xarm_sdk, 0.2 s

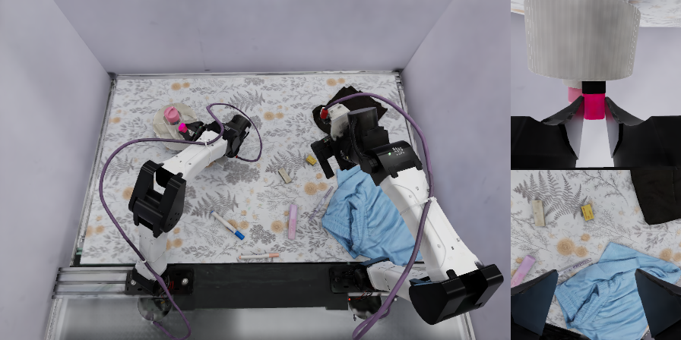R 319 -215 191, 54 18 -82, 49 -86 12, 93. L 446 231 122, 47 71 -52, -86 50 -9, 25. Camera 4 9 896, 37 0 -93, -1 -100 -1
right.set_servo_cartesian([319.4, -214.9, 191.4, 171.4, -33.5, 34.3])
right.set_gripper_position(848)
left.set_servo_cartesian([445.7, 231.3, 122.4, -170.7, 57.9, -112.4])
left.set_gripper_position(224)

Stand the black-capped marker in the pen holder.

right.set_servo_cartesian([319.4, -214.8, 191.5, 171.3, -33.5, 34.3])
left.set_servo_cartesian([448.8, 233.2, 113.0, -170.2, 58.1, -111.5])
left.set_gripper_position(0)
